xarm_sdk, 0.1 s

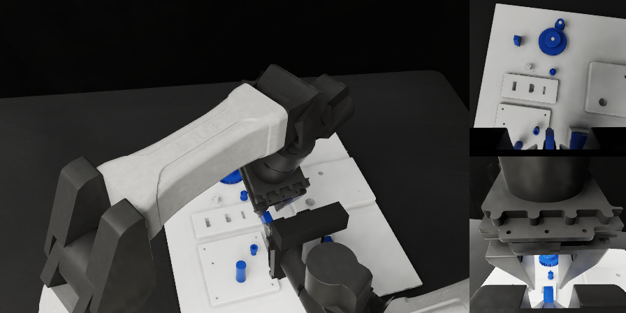R 277 -102 83, 97 24 -10, 24 -97 -1, 9. L 288 -98 120, 40 12 -91, 27 -96 -1, 27. Camera -126 4 706, 67 -8 -74, -13 -99 0
right.set_servo_cartesian([277.1, -102.3, 83.0, -174.0, -84.1, 7.9])
right.set_gripper_position(108)
left.set_servo_cartesian([288.5, -98.5, 120.2, -179.6, -24.4, 15.3])
left.set_gripper_position(313)

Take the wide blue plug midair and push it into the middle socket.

right.set_servo_cartesian([276.2, -103.1, 80.2, -175.5, -83.7, 9.6])
right.set_gripper_position(0)
left.set_servo_cartesian([285.1, -100.0, 116.4, -179.3, -23.7, 15.2])
